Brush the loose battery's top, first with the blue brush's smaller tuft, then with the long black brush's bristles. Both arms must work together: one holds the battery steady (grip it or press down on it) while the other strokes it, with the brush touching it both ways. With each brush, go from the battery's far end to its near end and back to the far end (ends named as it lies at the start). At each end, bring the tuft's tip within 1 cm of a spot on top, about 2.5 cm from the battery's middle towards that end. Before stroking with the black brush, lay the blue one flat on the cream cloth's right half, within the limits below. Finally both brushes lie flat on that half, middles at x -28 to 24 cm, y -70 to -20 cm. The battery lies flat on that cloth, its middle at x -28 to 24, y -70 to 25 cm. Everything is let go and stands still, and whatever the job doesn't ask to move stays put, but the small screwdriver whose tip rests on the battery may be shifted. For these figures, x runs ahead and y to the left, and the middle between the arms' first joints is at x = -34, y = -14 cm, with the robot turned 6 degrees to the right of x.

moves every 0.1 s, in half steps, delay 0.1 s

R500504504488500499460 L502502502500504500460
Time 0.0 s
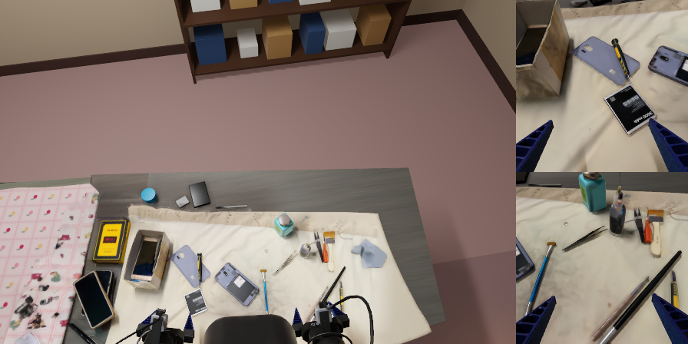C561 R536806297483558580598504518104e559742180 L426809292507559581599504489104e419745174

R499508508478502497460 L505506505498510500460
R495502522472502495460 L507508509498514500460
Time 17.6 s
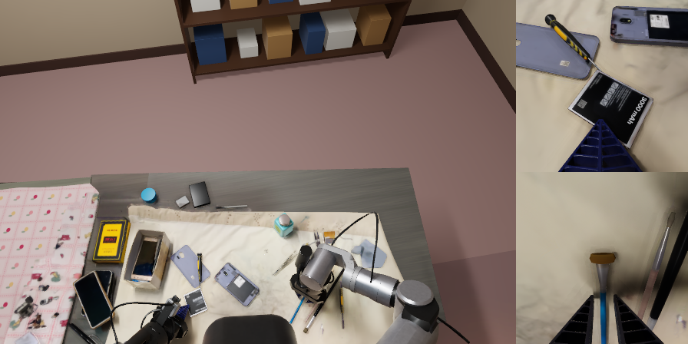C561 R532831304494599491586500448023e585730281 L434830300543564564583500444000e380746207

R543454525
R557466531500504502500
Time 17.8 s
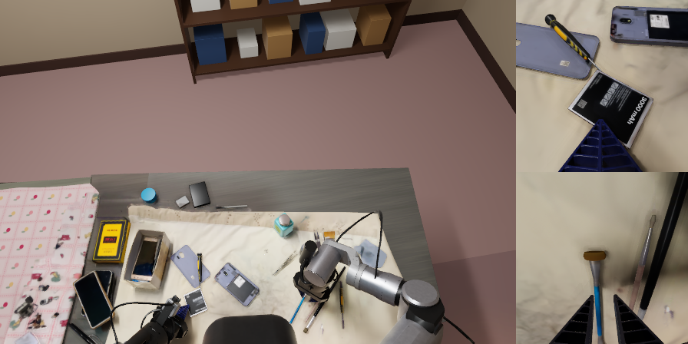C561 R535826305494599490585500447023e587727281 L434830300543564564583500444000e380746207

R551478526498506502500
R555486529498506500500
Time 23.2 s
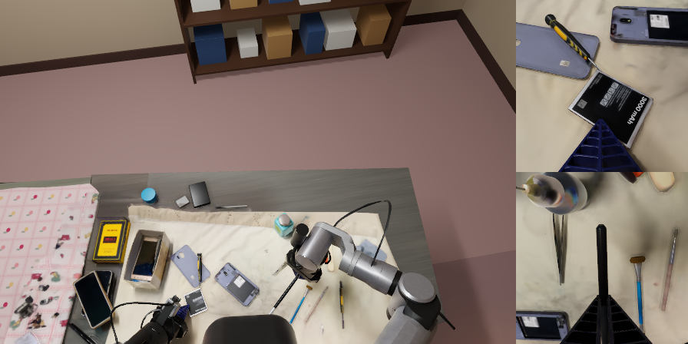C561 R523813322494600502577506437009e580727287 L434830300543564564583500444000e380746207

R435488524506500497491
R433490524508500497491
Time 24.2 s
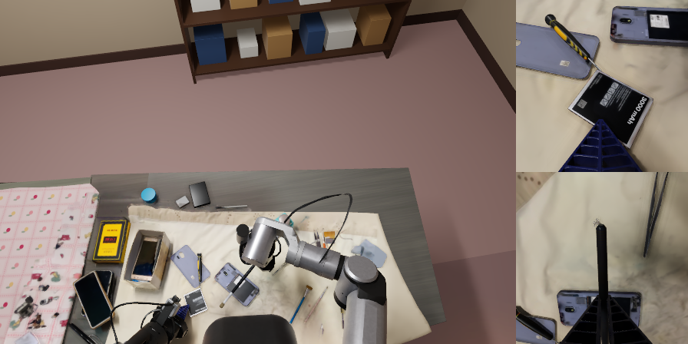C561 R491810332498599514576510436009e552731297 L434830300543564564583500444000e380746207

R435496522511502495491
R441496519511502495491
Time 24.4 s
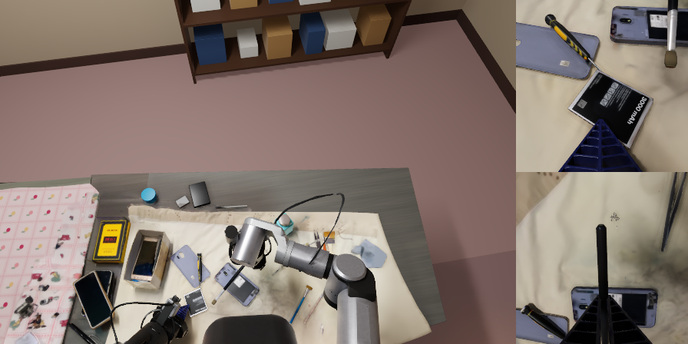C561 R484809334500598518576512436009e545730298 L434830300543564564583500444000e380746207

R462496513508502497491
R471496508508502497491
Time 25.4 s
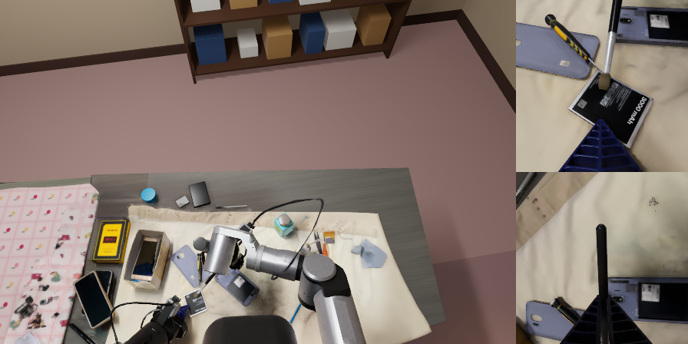C561 R470808337504596529574516435009e529729298 L434830300543564564583500444000e380746207

R489498505
R490498503504502499491
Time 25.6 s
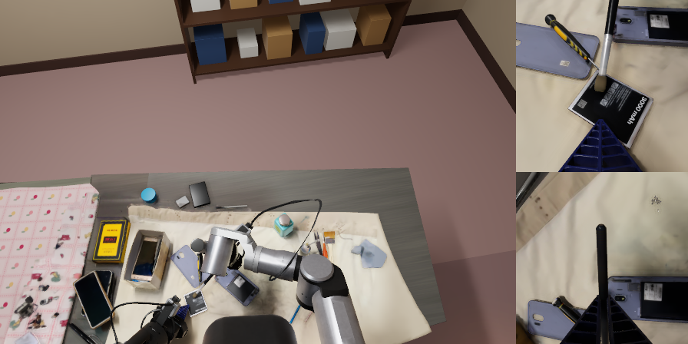C561 R468808337504595530574517435009e528729297 L434830300543564564583500444000e380746207

R496498503
Re498488504
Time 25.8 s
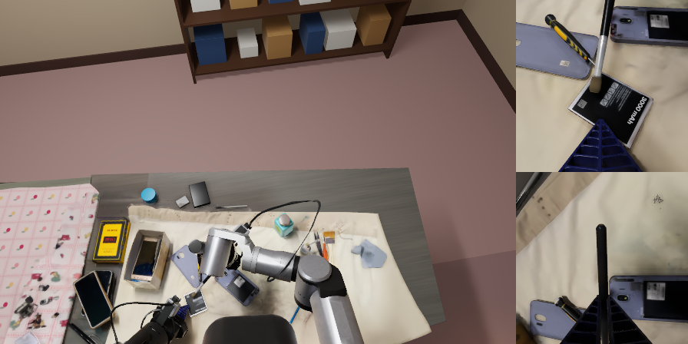C561 R467808337505595531574517435009e527729297 L434830300543564564583500444000e380746207

Re500488504
R501496504
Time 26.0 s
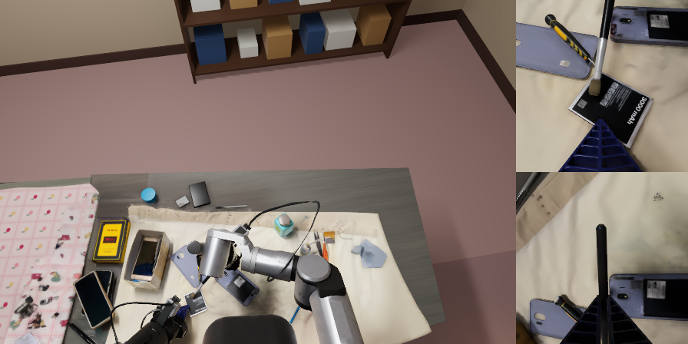C561 R467808337505595531574517435009e527729297 L434830300543564564583500444000e380746207

hold
hold
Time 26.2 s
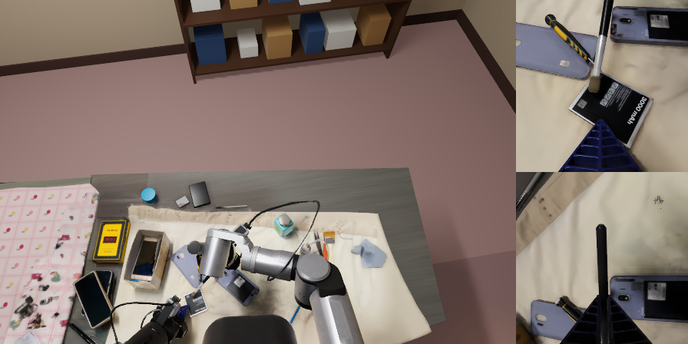C561 R468808338505595531574518435009e527728298 L434830300543564564583500444000e380746207

hold
hold
hold
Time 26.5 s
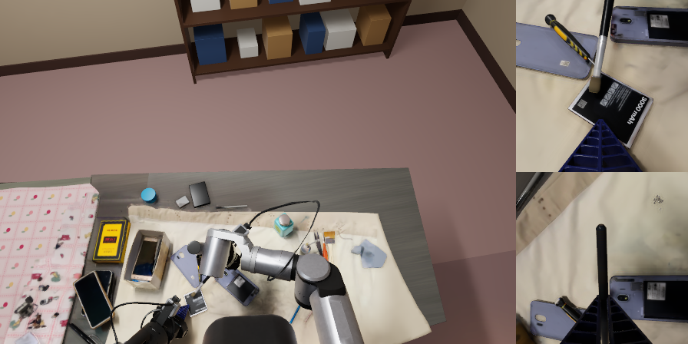C561 R468808338505595531574517435009e527728298 L434830300543564564583500444000e380746207

hold
R499508510 L498504498
R498516520 L497508496
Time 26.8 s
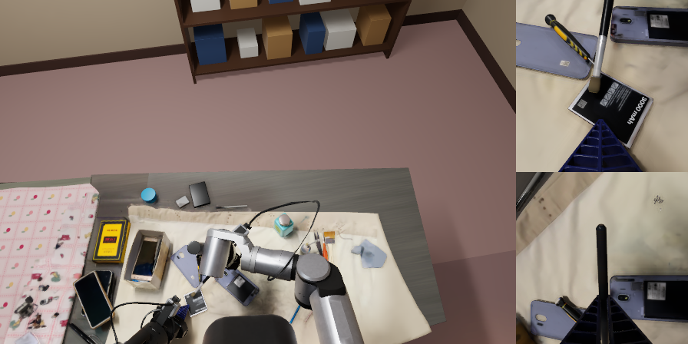C561 R467808338505595531574518435009e526728298 L434830300543564564583500444000e380746207

R500518516 L497506496
R503514508 L497506496
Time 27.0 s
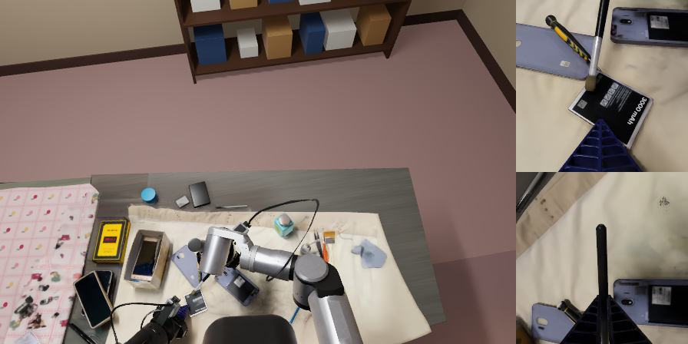C561 R467810340505595531574518435009e525728297 L434830300543563564583500444000e380746207

R504512497 L497506496
R508510487 L497506496
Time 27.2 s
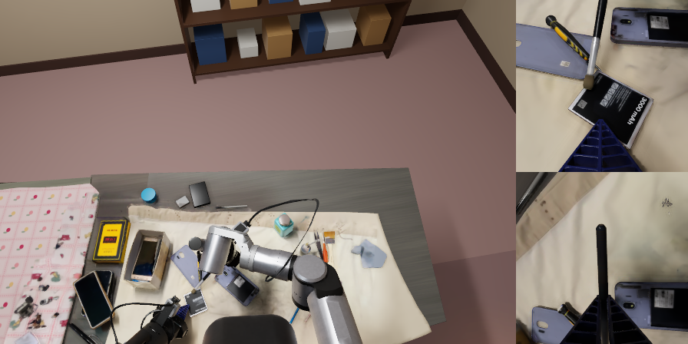C561 R467811340505595532574518435009e525729297 L434830300543563564583500444000e380746207

R516508470 L497506496
R521506458 L497506496
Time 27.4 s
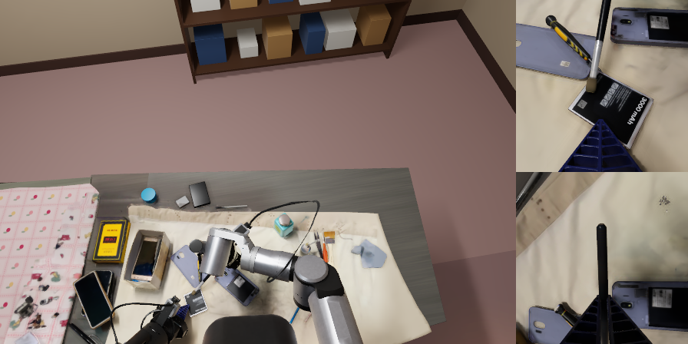C561 R468812339505595532574518435009e527729297 L434830300543563564583500444000e380746207

R522508452e537502507 L497506496
R520508452e534502504 L497506496
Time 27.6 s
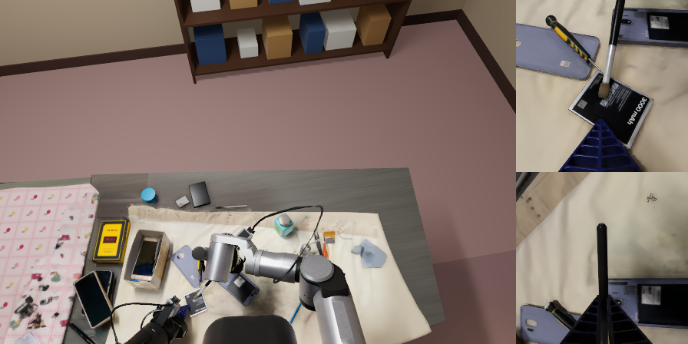C561 R471812335505595531573518434009e530730298 L434830300543563564583500444000e380746207

R516506466 L497506496
R511506475 L497506496
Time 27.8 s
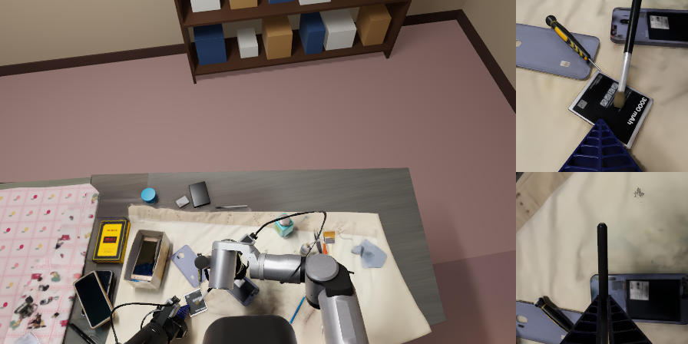C561 R472813330505595531574518435009e533730298 L434830300543563564583500444000e380746207

R504506497 L499506496
R497508512 L497506496
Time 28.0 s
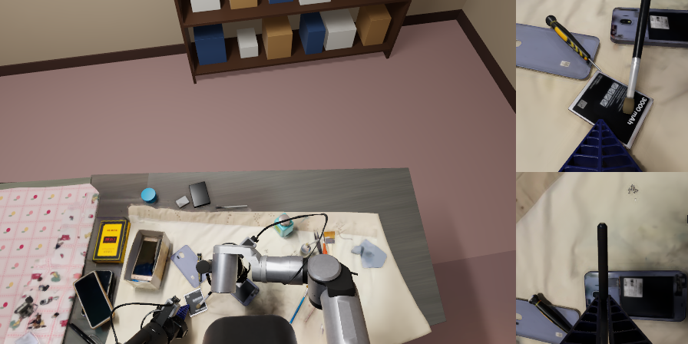C561 R473813329505595531574518435009e534731298 L434830300543563564583500444000e380746207

R488508531 L497506496
R482504544 L497506496
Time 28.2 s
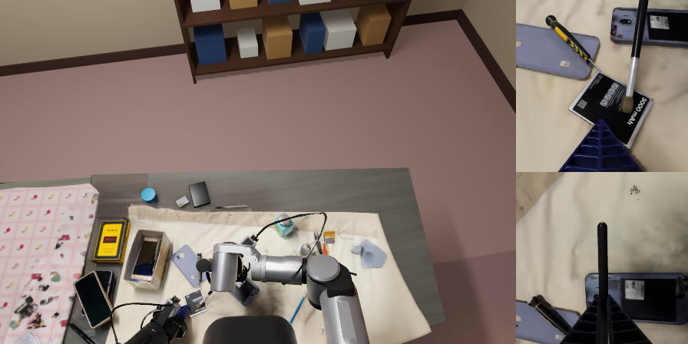C561 R473814330505595531574518435009e533731298 L434830300543563564583500444000e380746207

R490502533 L497506496
R493502527 L499506496
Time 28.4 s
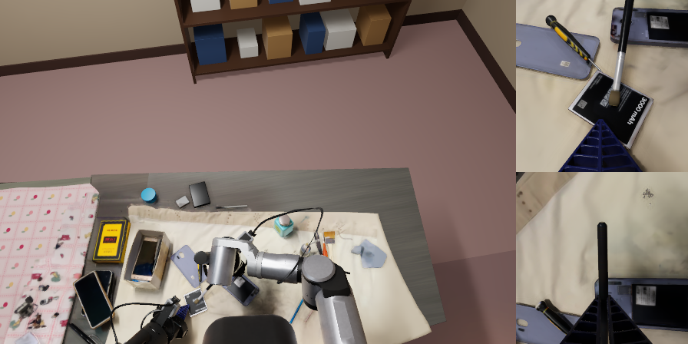C561 R471814334505595531574518435009e530730297 L434830300543563564583500444000e380746207

R489504527 L499506496
R488502529 L497506496
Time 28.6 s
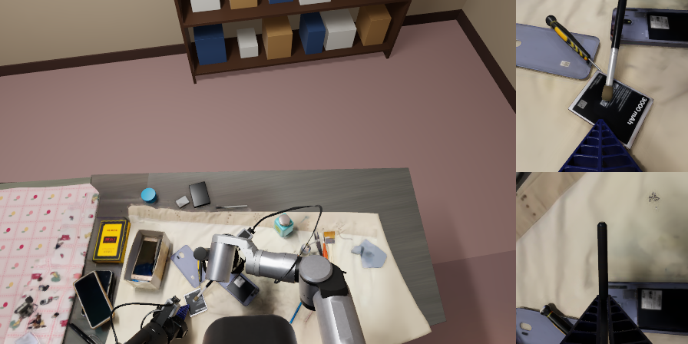C561 R470815337505595531574518435009e528730297 L434830300543563564583500444000e380746207

R494500519 L497506496
R494502515 L499506496
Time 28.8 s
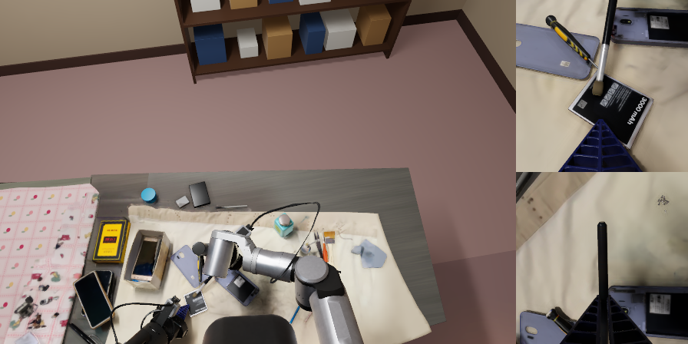C561 R469815340505595531574518435009e526730297 L434830300543563564583500444000e380746207

R494504513 L497506496
R496502514 L497506496
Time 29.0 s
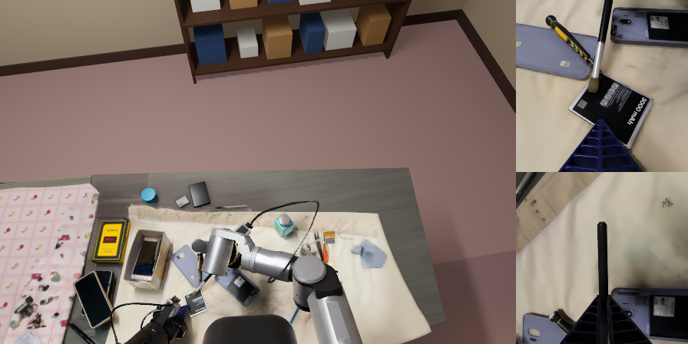C561 R468815341505595531574518435009e525729297 L434830300543563564583500444000e380746207

R499500508 L499506496
R498496502 L498504498
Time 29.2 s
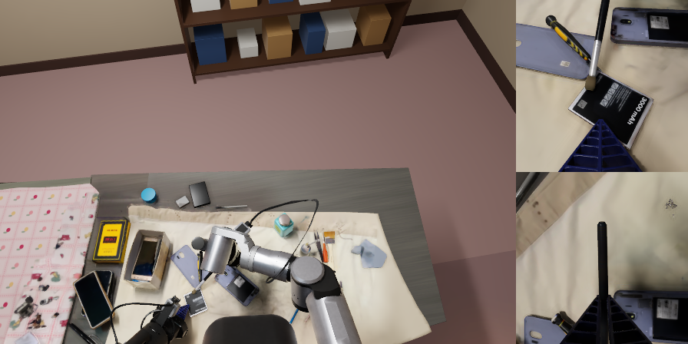C561 R468815342505595531574518435009e524729296 L434830300543563564583500444000e380746207

R498492500e499484506 L498502498
R498488500e501482508 L498502500
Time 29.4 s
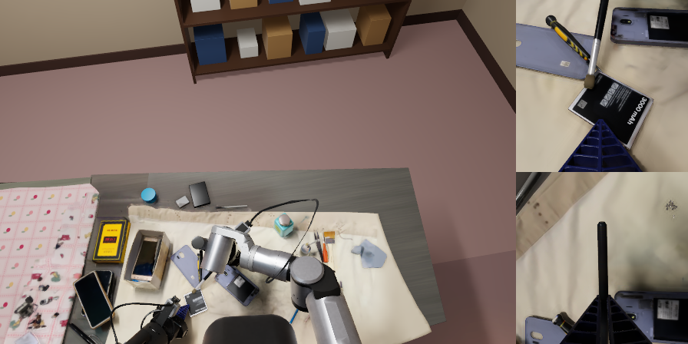C561 R468815342505595531574517435009e524728297 L434830300543563564583500444000e380746207

R501486504 L500500500
R500494500
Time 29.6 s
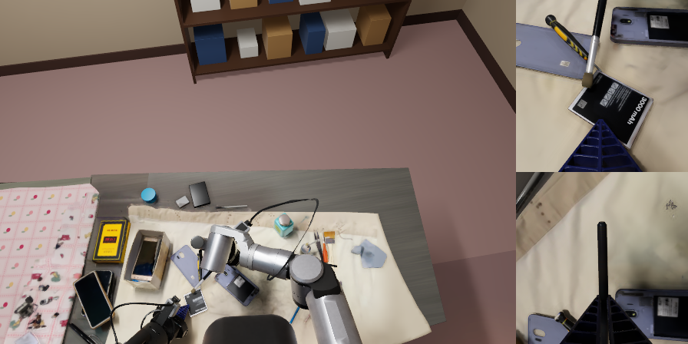C561 R468814342505595531574518435009e524727297 L434830300543564564583500444000e380746207

hold
hold
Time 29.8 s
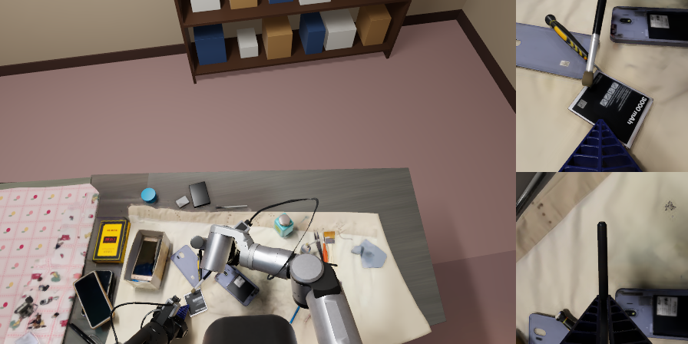C561 R468813342505595531574518435009e524727297 L434830300543564564583500444000e380746207

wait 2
R522498489490496503491 L498486500
R543496477479492504492 L498472498
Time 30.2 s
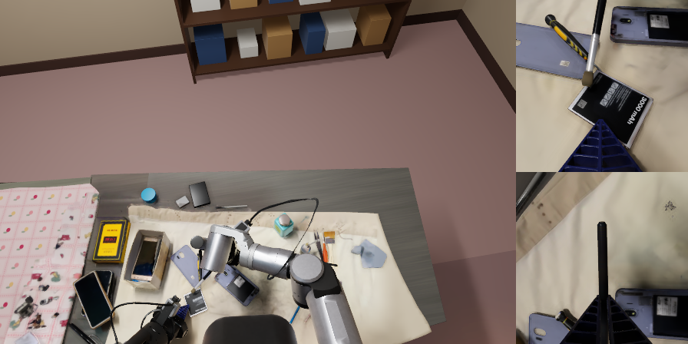C561 R468813342504595530574517435009e525727298 L434830300543564563583499444000e380745207

R558500469481494504492 L498462502502502500540
R556504458485496504491 L500456504504502499540
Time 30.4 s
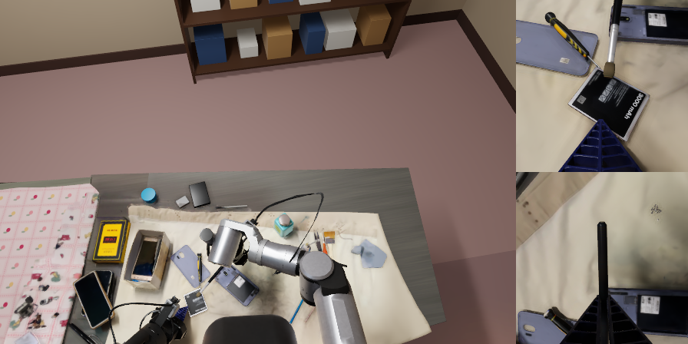C561 R474813340503597523576513436009e531726299 L433828298543565562583499444005e380744206

R556508455486496502491 L498458502504500499540
R556508455486496502491 L496460500502500498529
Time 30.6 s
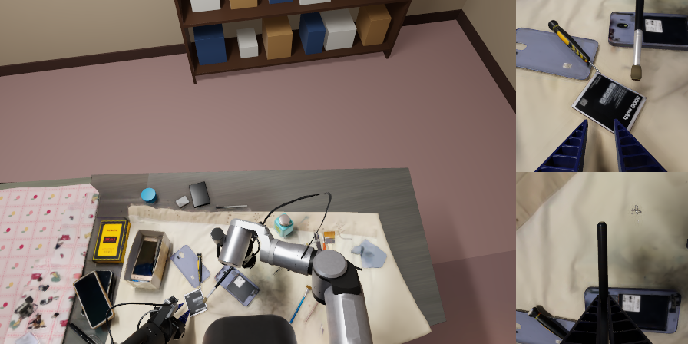C561 R480813335501598518576511436009e538727300 L433825298543565562583499444036e378742205

R556510453488494502492 L496460500502500500516
R556510455490496503492 L496460500504500500507
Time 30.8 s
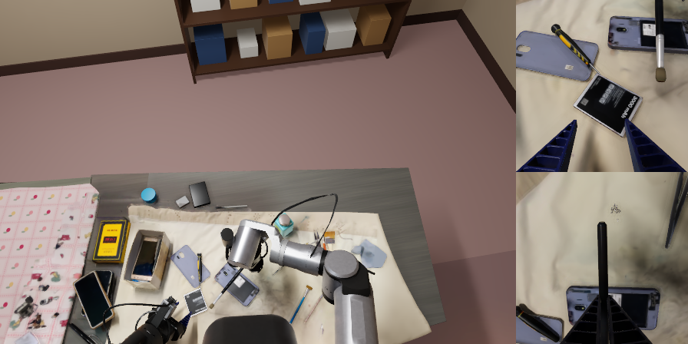C561 R486814331500599514577509437009e545727299 L432822297543565562583499444055e378739203

R554512452490496503492 L496460498
R556514453490496503492 L494462497
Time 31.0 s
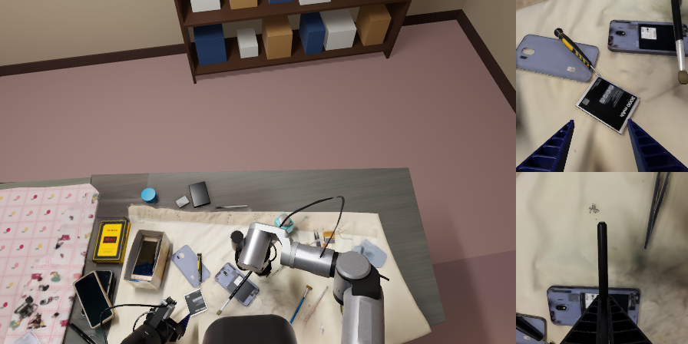C561 R491815327499599510578507438009e552728298 L432818296543565562583499444059e377737202

R554516452490496503492 L494462497
R552520454492496503492e556518475 L496468498
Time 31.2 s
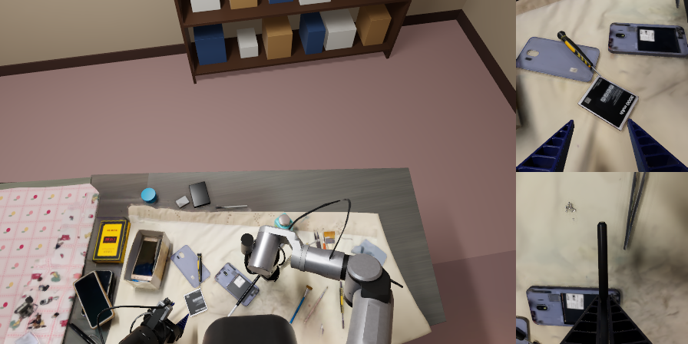C561 R497816322498600507579505439009e558729297 L431816295543565563583500444059e376735201

R552522454492496501492e552520472 L498474500
R552524454490498501491 L500476502
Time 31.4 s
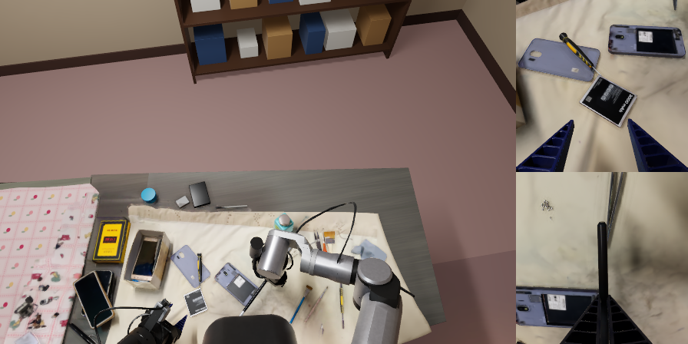C561 R503818318497600504580504440009e564730294 L430814294542565563583500444059e375732200

R529514473494498501492 L501482504
R521520480494498501492 L503488506
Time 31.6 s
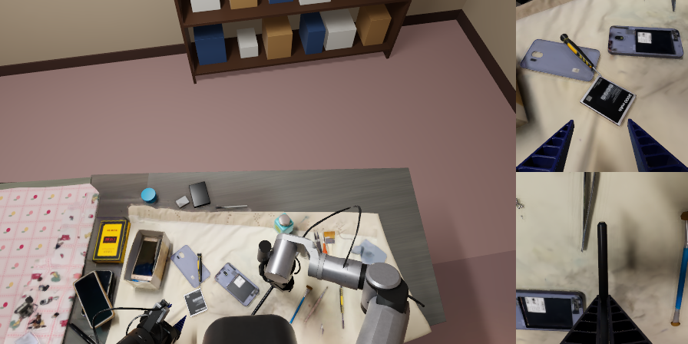C561 R507820314497600501580503440009e568731292 L430812294542565563583500444059e375731199

R518528482494498501492 L503490508
R525532481494500501491 L503490508
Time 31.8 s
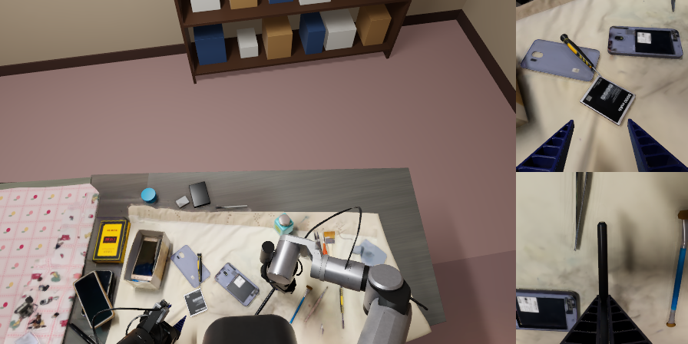C561 R509822312496600499581502441009e569732291 L430812293542565563583500444059e375731199

R520526484496500501492 L503490508
R518522488496500500491 L503492506
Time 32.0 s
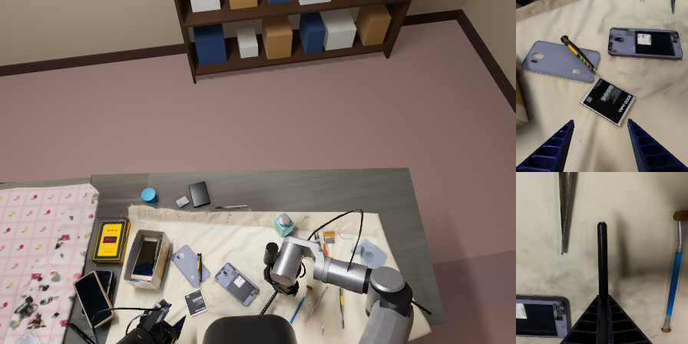C561 R511825311496600497581502441009e571733290 L430812294543565563583500444059e375731199

R513518490496500500492 L501496504
R509514491 L502498502
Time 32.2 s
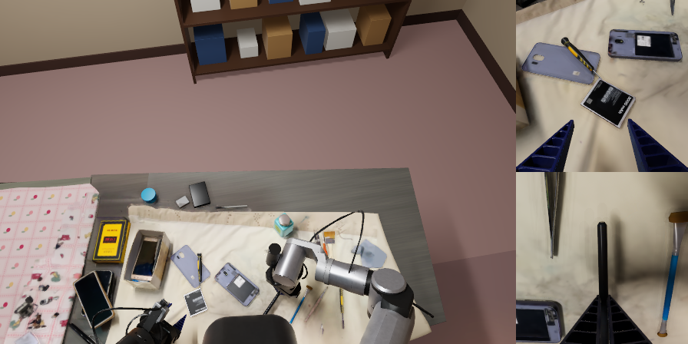C561 R512827310496600496581501441009e572733289 L430811294543565563583500444059e375731199

R507514495
R504514499
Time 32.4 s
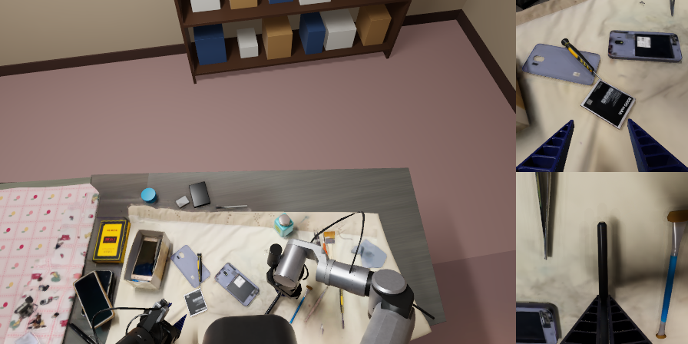C561 R513828309496600495581501441009e572734289 L430811294543564563583500444059e375731199

R502514498
R500514496
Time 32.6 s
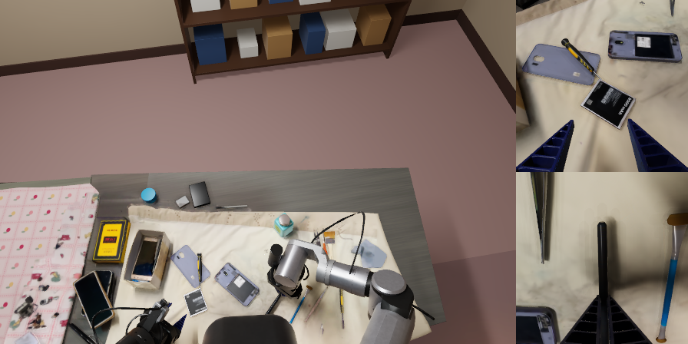C561 R513829309496600495581501441009e572734289 L430811294543564563583500444059e375731199

R502514498
R502508498498498500516
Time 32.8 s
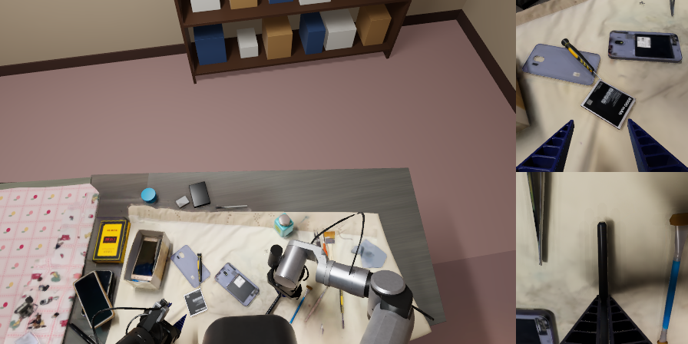C561 R513830309496600495581501441009e571735288 L430811294543564563583500444059e375731199

R502504498498498500515
R500502498500500500512
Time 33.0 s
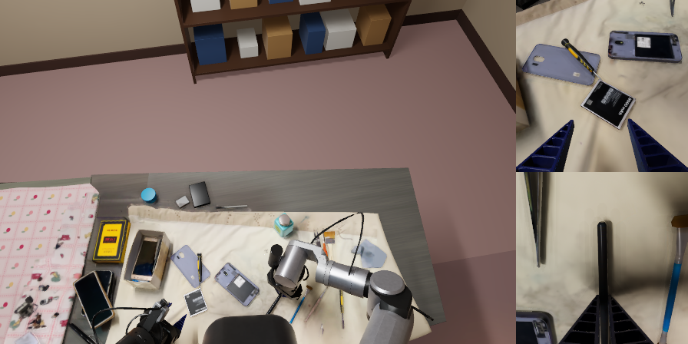C561 R513831309496600495581500442016e571735288 L430811294543564563583500444059e375731199

hold
hold
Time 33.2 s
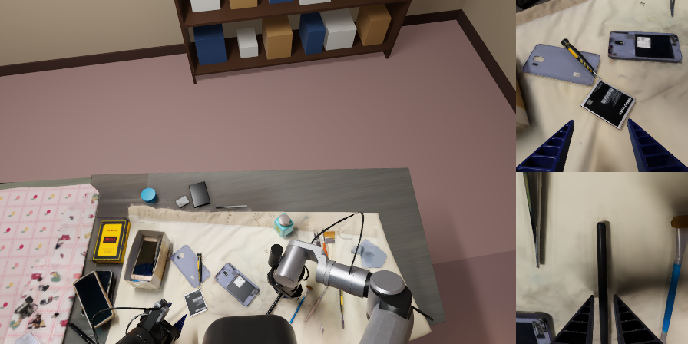C561 R513831309496600495581500441022e571735288 L430811294543564563583500444059e375731199

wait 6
R500478500
R500456500
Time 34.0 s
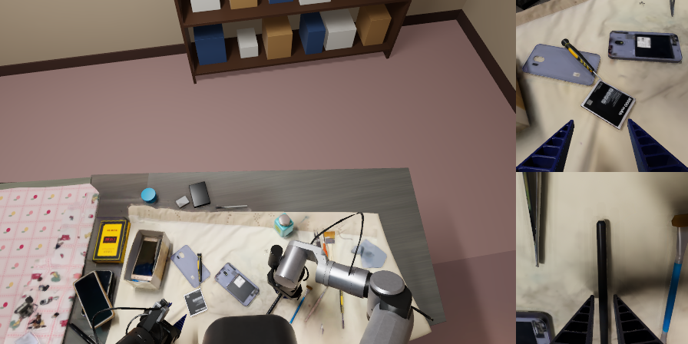C561 R513830308496600495581500441022e572735288 L430811294543564563583500444059e375731199

R497436506500500500527
R497428506500500500527
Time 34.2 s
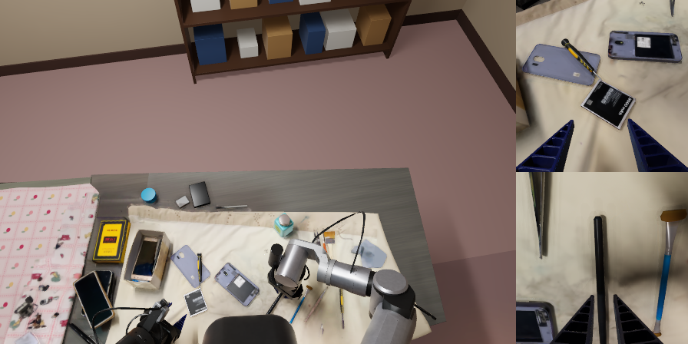C561 R513825308496600494581500441028e573733289 L430811294543564563583500444059e375731199

R497452506502500500516
R498482504
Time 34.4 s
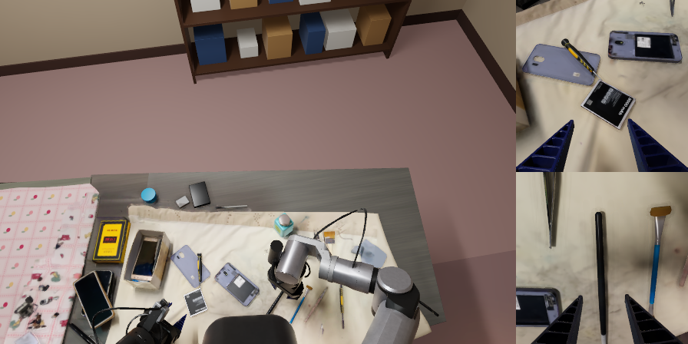C561 R513819308496600494581500441047e574730290 L430811294543564563583500444059e375731199

hold
hold
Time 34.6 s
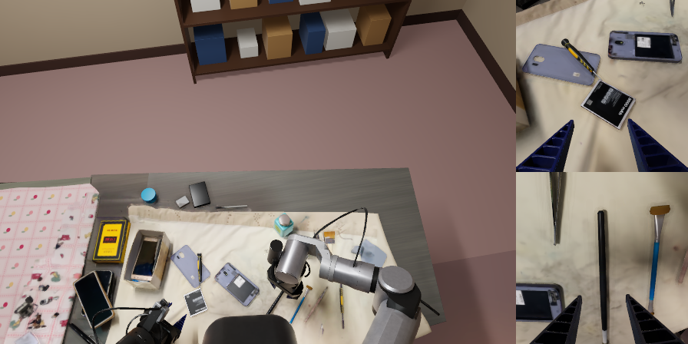C561 R513818309496600494581500441048e574729290 L430811294543564563583500444059e375731199

hold
hold
